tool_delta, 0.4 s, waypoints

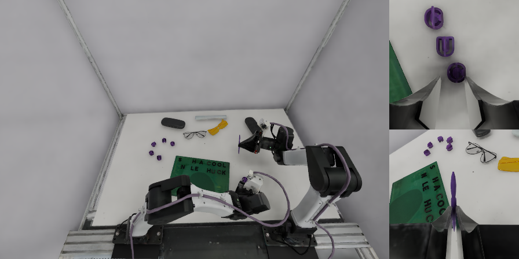R 214 690 484, -92 10 38, 39 33 86, 6. L 208 795 265, 39 66 64, 85 1 -52, 36. Camera 825, -2 76 65, 100 3 0

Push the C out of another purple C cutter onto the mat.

R500500500500500500494 L522480486500496495502
